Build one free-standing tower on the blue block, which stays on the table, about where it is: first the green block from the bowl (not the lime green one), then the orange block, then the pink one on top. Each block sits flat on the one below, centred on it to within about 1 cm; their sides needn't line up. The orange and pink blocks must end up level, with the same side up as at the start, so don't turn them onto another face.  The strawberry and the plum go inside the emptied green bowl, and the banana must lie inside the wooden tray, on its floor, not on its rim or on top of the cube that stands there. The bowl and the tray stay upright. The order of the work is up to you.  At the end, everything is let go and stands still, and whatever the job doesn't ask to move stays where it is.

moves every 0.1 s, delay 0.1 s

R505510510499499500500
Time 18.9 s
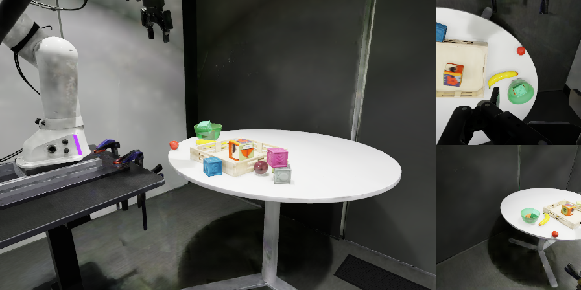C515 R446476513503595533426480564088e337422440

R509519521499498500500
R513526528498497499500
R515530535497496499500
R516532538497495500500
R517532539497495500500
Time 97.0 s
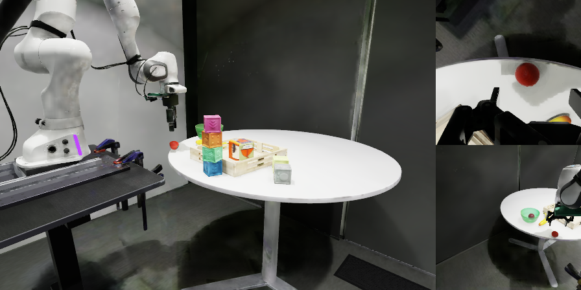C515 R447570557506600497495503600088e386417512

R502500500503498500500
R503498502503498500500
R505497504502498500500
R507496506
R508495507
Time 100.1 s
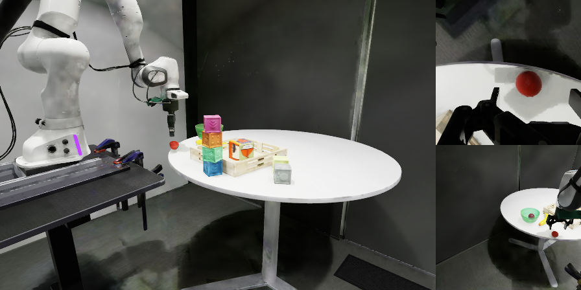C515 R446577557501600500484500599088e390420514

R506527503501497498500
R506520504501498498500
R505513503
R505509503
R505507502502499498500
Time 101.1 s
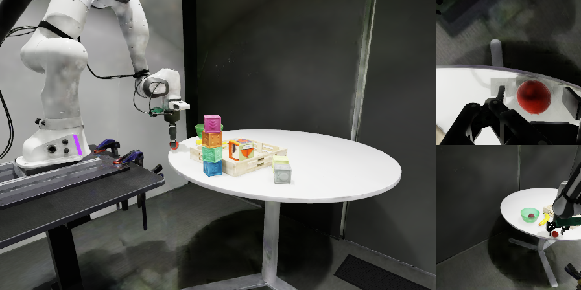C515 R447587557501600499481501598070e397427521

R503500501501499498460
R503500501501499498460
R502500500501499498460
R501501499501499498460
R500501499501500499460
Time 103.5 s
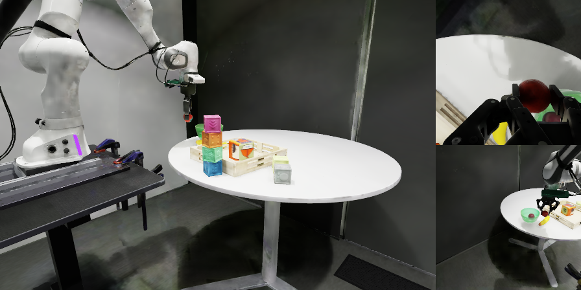C515 R463556578494600505502495600043e393421515

R528496532498510504490
R529498535498510504490
R530498538498511504490
R530502539498510504490
R527506536499509504490
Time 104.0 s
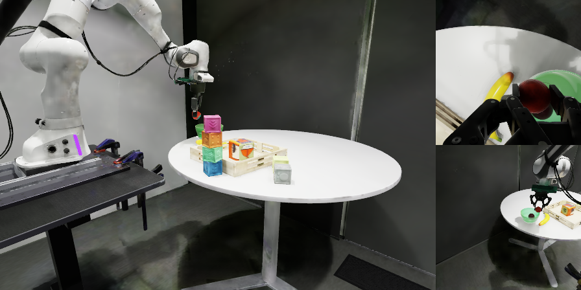C515 R473555588491599506513495599043e398428522

R523508532499508503490
R517506524498506503490
R513506520498505502490
R510505517499505502490
R508504516499504502490
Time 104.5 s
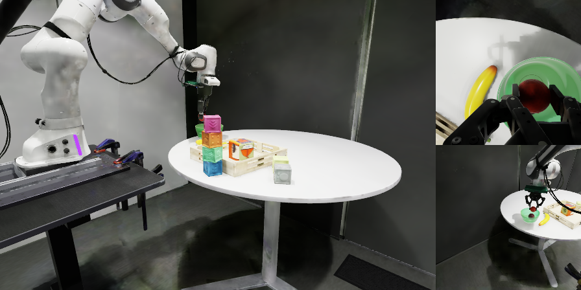C515 R479559596489599506519496598043e404437528

R507503514499504502490
R506501513499504502490
R506501512499504502490
R505500512499504502490
R505500511498504502490
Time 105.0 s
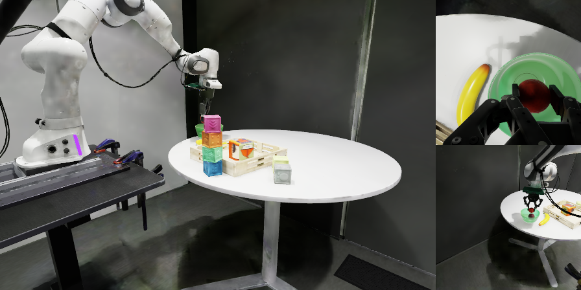C515 R482563599489599507521495598043e406441530

R503498510498503502490
R502496508499503502490
R501495507499502501490
R501494506
R500493506
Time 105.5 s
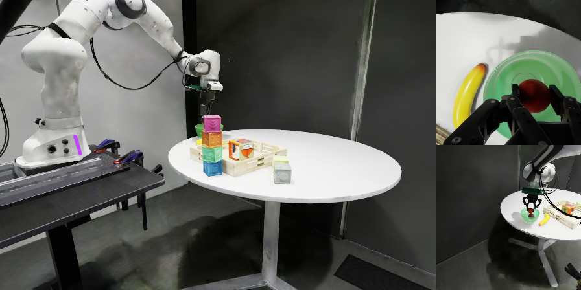C515 R483564600488599507522496598043e407443531

R500493506
R500494505
R500496503
hold
hold
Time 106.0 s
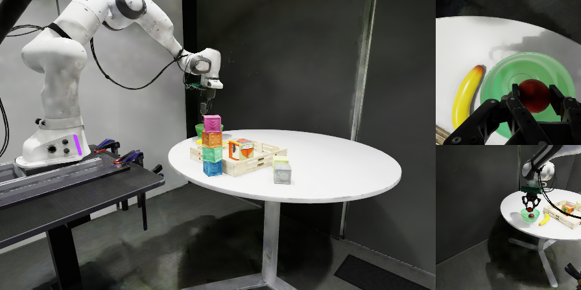C515 R482562602487599507523496597043e407443531

R501502498
R501501498
R501500498
R501499498
hold
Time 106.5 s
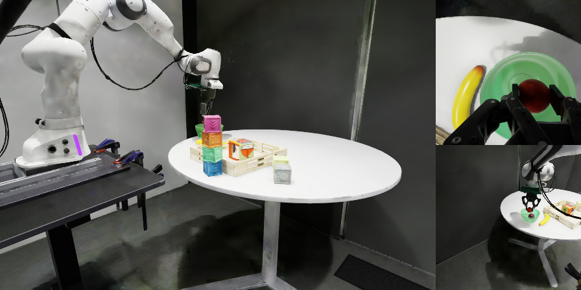C515 R482563602487599506524497597043e407444532

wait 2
R499509499
R498519500
R497528501
R497535502501500500490
R498537505
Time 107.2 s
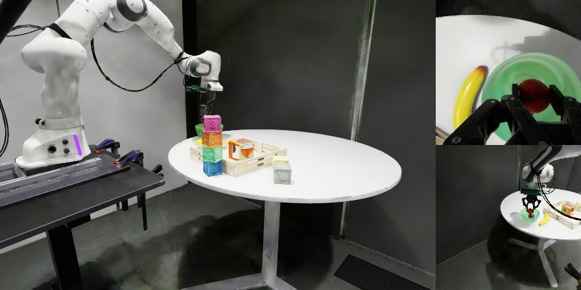C515 R482567601487599505523499597043e408445533

R498534507
R499527508503500500490
R501521508503500501490
R502516508504500501490
R502514508504500500490
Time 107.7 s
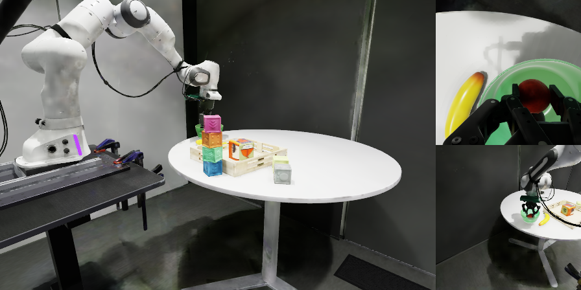C515 R480577600486599502523501597043e409450535

R502513508504500500490
R501511508504500500490
R501511508504500500490
R501512508504500500490
R501512508504500500490
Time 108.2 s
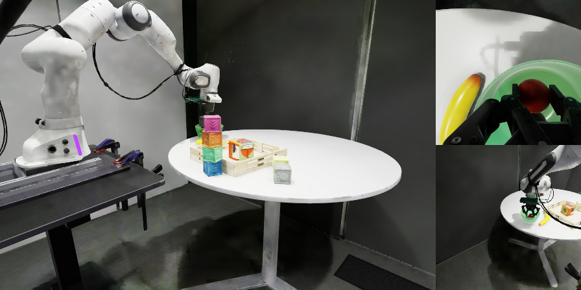C515 R480581601486599502523501597043e410453536

R501510507504499500490
R501507507504499500490
R502504507504500500490
R502503507505500500490
R502503507505500500490
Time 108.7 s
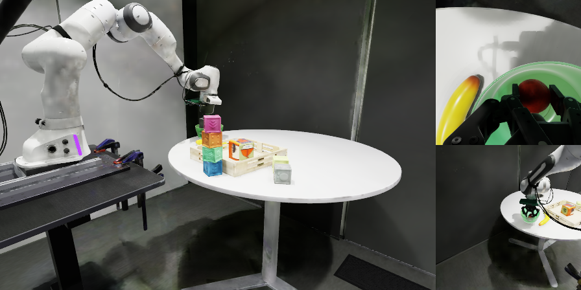C515 R480583601486599503523501597043e410454537

R501503505504499500490
R500502502
hold
hold
hold
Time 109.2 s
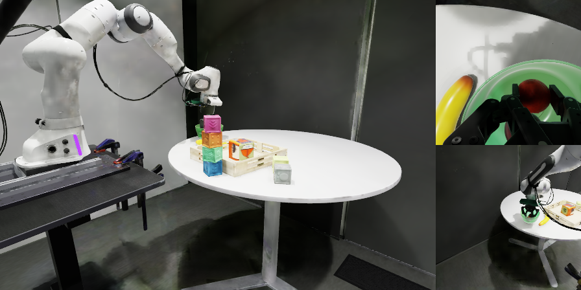C515 R481584603486599506523497597043e411455536

hold
hold
hold
R499500498499500500514
R499499498499500500509
R499499498499500500509
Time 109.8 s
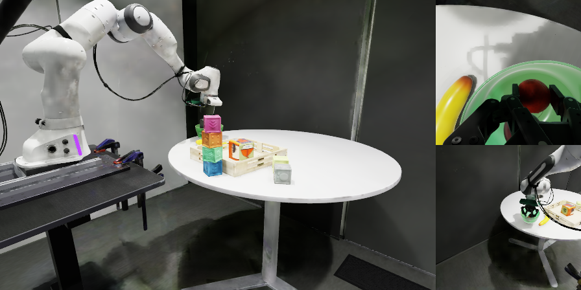C515 R481584603486599507523497597046e411455536

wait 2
R499499499
R500489498
R501480498
R502468496
R502457493
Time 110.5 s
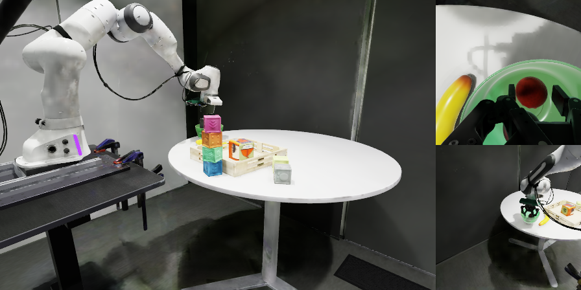C515 R481582603486599507523496597052e411453536

R503448483498502499500
R504443473497503499500
R505442459496504498500
R506443449496505498500
R504452445496506498506
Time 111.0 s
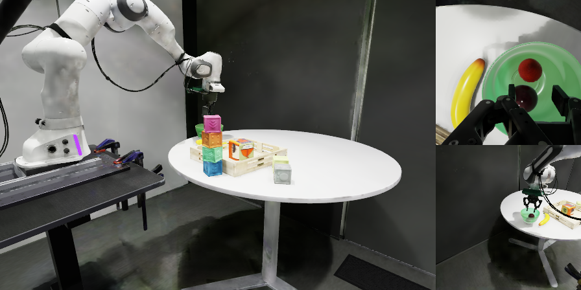C515 R486565598489599507524496597052e408444531

R502462446496506499506
R499472453496505499505
R499483458497504499500
R500489461497504499500
R501497466497503498500
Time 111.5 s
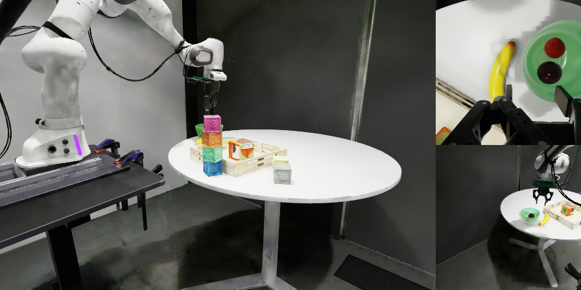C515 R489553581492600505529498596058e405433523

R503501470498502498500
R504507475498502497500
R505510478499501497500
R505518480499501497500
R506523481499501497500
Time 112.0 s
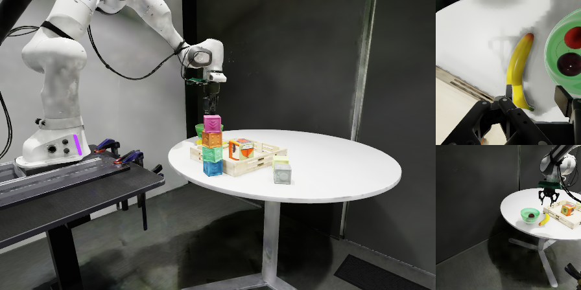C515 R490556571493600503533499594058e404430520

R506519487
R506521492
R506522498
R506522500501500498500
R506521502
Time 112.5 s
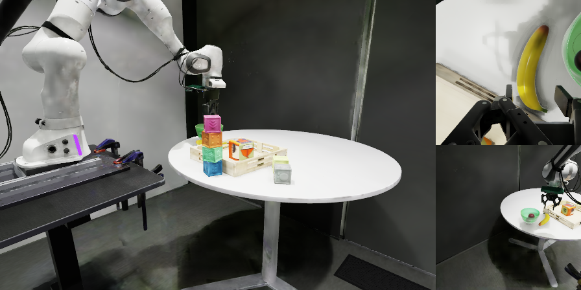C515 R490563566495600501534500594058e405432521

R505518502501501499500
R505515503
R506513503
R506512503
R506511503
